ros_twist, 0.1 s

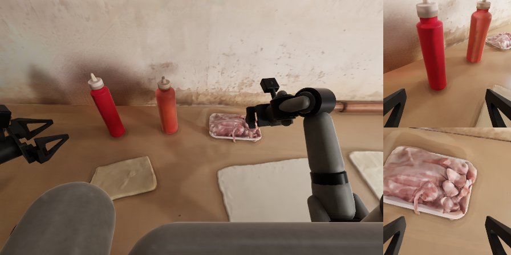R 535 -171 131, 61 10 -78, 15 -99 0, 89. L 431 446 184, 77 -60 -21, -62 -79 -1, 89. Base. Camera 65 61 572, 70 0 -72, 0 -100 0

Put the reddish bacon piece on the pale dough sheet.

right_twist: {linear: {x: 0.000, y: 0.000, z: 0.000}, angular: {x: 0.00, y: 0.00, z: 0.00}}
right_gripper: {position: 0.089}
left_twist: {linear: {x: 0.000, y: 0.000, z: 0.000}, angular: {x: 0.00, y: 0.00, z: 0.00}}
left_gripper: {position: 0.089}
cmd_vel: {linear: {x: 0.045, y: -0.003}, angular: {z: 0.00}}
